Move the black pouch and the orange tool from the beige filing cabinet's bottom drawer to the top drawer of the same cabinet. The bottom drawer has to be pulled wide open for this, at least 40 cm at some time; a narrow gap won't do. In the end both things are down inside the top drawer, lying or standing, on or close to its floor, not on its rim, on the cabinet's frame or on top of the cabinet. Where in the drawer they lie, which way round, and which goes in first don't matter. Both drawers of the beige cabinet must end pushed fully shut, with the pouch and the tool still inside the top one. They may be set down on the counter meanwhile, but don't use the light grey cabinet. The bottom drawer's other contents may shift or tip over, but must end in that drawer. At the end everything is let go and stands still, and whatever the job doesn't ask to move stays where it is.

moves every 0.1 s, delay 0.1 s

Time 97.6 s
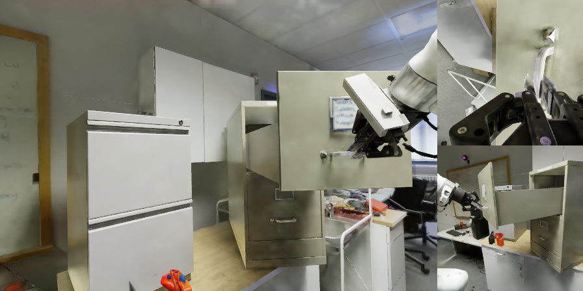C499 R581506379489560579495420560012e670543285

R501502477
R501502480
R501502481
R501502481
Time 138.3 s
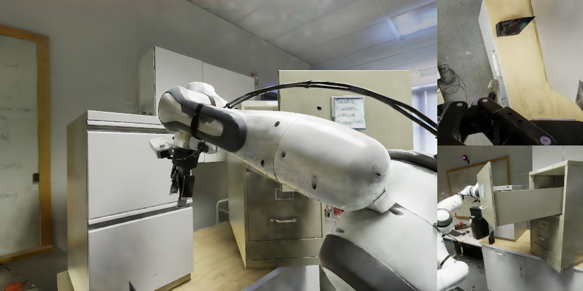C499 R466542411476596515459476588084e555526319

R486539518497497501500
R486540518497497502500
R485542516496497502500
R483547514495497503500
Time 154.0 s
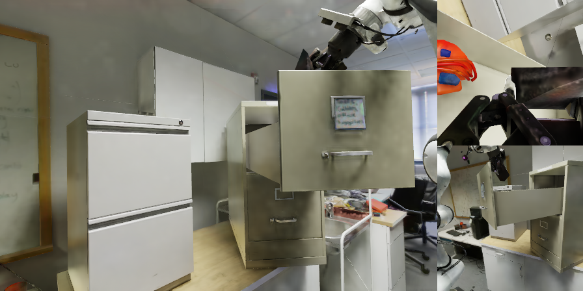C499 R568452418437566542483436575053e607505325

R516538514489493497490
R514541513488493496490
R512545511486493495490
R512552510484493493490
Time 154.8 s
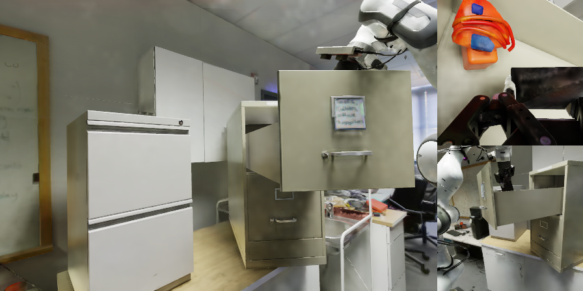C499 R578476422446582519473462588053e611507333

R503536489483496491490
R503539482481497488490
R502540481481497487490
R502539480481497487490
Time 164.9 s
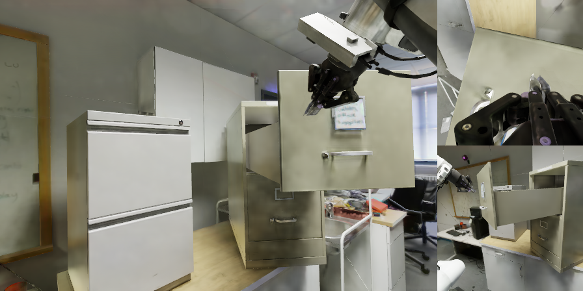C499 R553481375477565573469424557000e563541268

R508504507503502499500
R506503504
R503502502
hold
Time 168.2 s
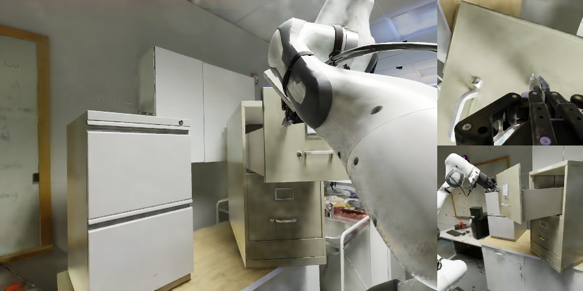C499 R553482419490557582465421551000e553536287

R497497563504502495500
R498497556504502495500
R498496558504502495500
R498496560504502496500
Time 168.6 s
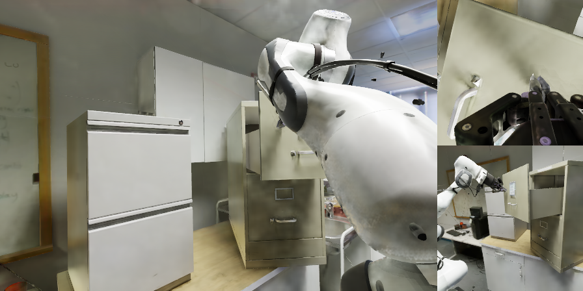C499 R552483431493555583464421549000e552534294

R497496563504502495500
R498496556504502496500
R498496558504502496500
R498496560505502496500
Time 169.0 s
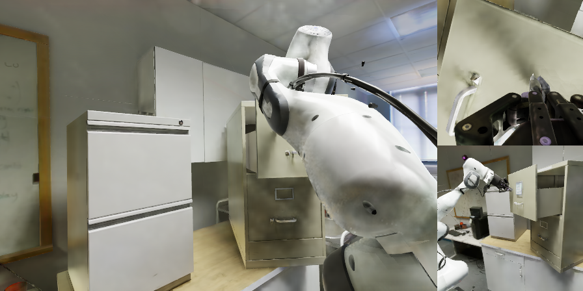C499 R551483445497553585462421548000e551531303

R497496563505502496500
R498496555505502497500
R498495557505502497500
R498495558505502497500
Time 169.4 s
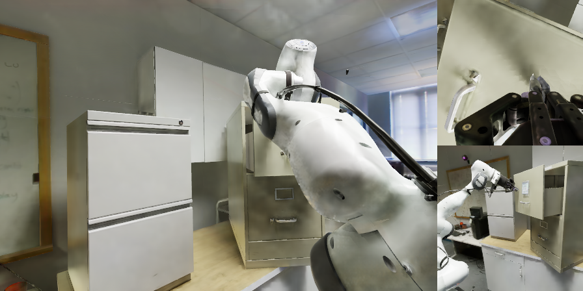C499 R550483456500551586460421546000e551530311

R497495562505503497500
R497495555504503498500
R497495557505503498500
R497495558505503498500
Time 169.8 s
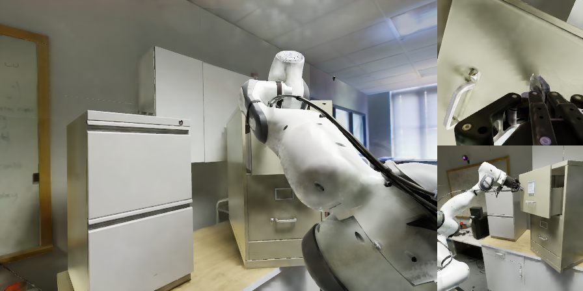C499 R550483469503549587457422545000e552530321

R497495553505503498500
R497495553505503498500
R497495553505503498500
R497494551505503498500
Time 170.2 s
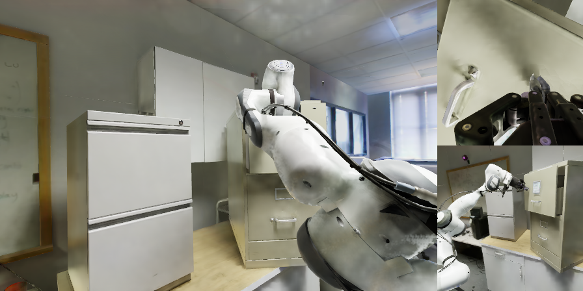C499 R549483482506547588456422544000e553530332

R497494548505503498500
R498494541505503499500
R498495536505502499500
R497496531504502499500
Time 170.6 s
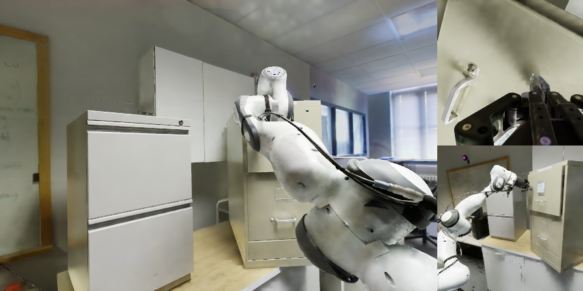C499 R549483491508545589455422543000e556530341

R496497528504502499500
R496497523504501500500
R496498522504501500500
R496498522504501500500
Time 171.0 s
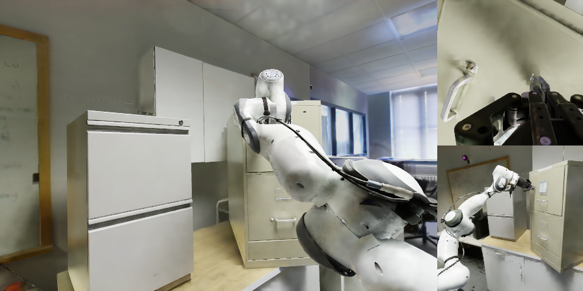C499 R549482495509544590455422543000e557531345

R496498523504501500500
R496498524504501500500
R496499524504501499500
R496499524504501499500
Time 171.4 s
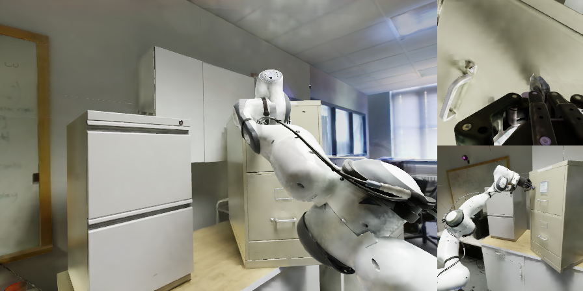C499 R549482496509544590455422543000e558531347

R496500524504501499500
R496500524504501499500
R496500524505501499500
R496500524505501500500
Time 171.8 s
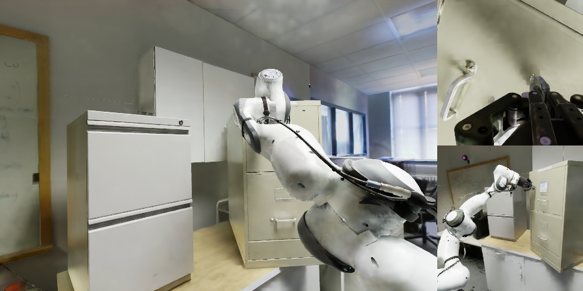C499 R549482496509544589455422543000e559531347

R496500524505501500500
R496500524505501499500
R496500524505501499500
R496500524505501499500
R496500524505501499500
R496500524505501499500
R496500524505501499500
R496500524505501499500
R500500500500500500500
hold
R500501495
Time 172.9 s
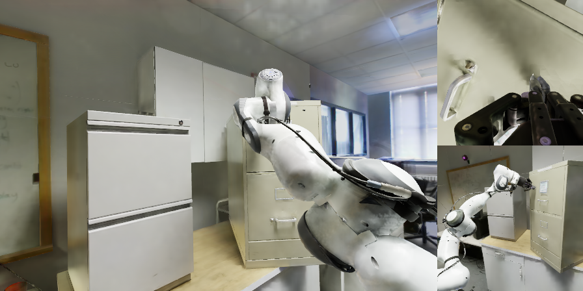C499 R549481496509544589455422543000e559531347

R498502496
R495500486
R495496478
R494492468
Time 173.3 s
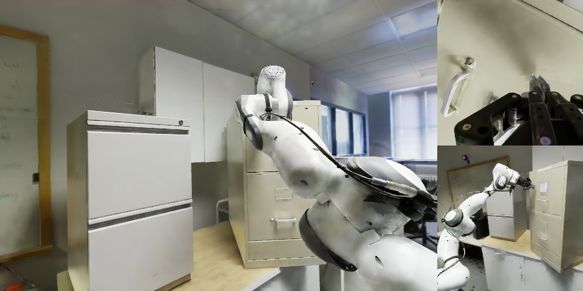C499 R550479494507544590457421542000e559529345

R495490461499501497500
R496491457498501497519
R497492455497501497519
R498496462496501497516
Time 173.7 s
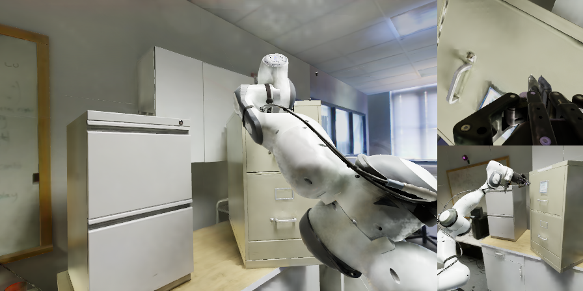C499 R548472483507542591457419540007e557528338

R498497465496501497528
R499498468496502497520
R500499471497502497519
R499500474497502497511
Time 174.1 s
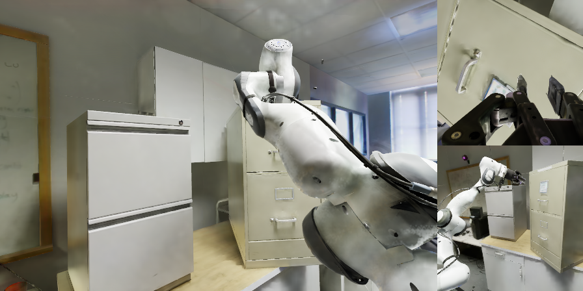C499 R547467472506542590457419541032e556527331

R500503480497502497500
R500504483497502496511
R500505486497502496511
R500505487497502496509
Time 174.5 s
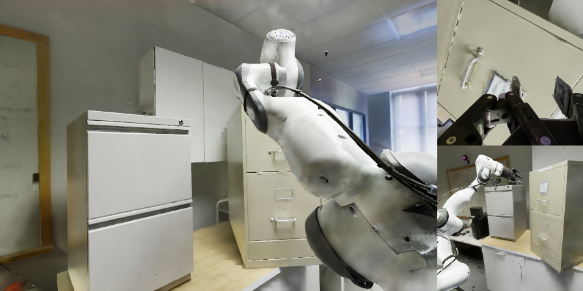C499 R546465467506543590457419541046e556526327

R500505487497502496500
R500505488497502496500
R500505488498502496500
R500506489498502497500
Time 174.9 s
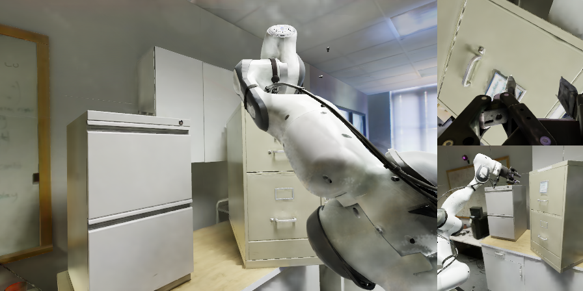C499 R546463463506543590457420541050e556526326

R501507491498502497500
R501509493497503496500
R501509495497503496500
R501509496497503496500
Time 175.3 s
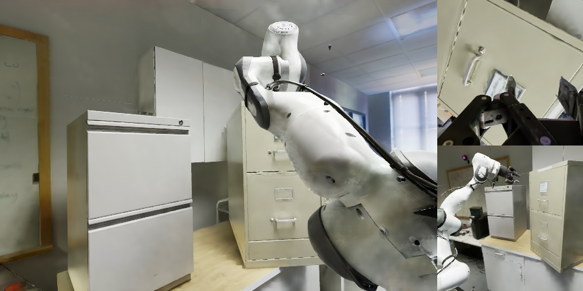C499 R546463462505543590457419541050e556525325

R500509497498503496500
R500508497498503496500
R499507497498502497500
R499505498
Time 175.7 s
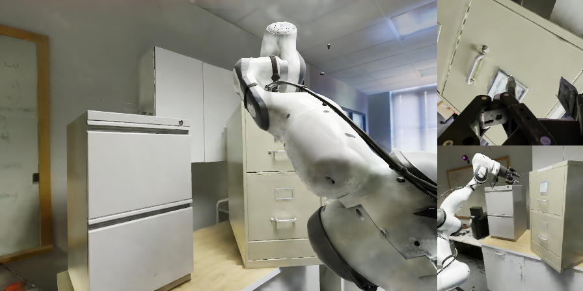C499 R546464462507544590456421542050e556526324

R500503499
hold
hold
hold
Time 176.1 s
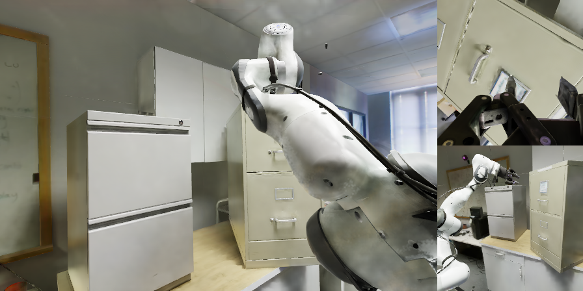C499 R546465461509545589455422544050e555526324

hold
hold
hold
hold
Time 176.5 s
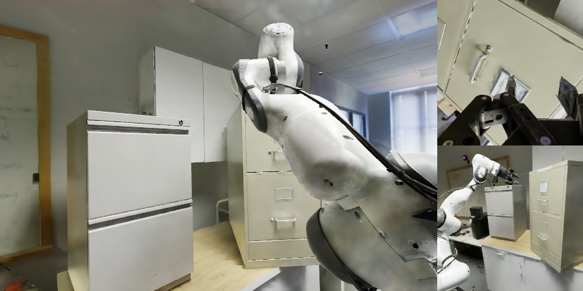C499 R546465461509545589455422544050e555526324

hold
hold
hold
hold
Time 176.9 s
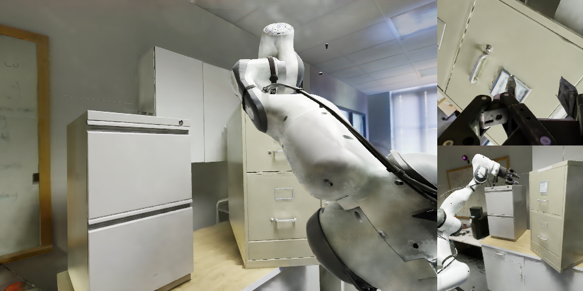C499 R546465461509545589455422544050e555526324

hold
hold
hold
hold
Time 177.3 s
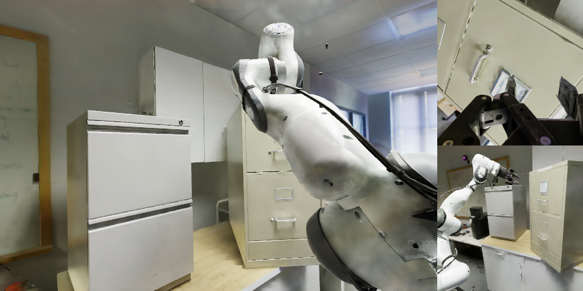C499 R546465461509545589455422544050e555526324

done
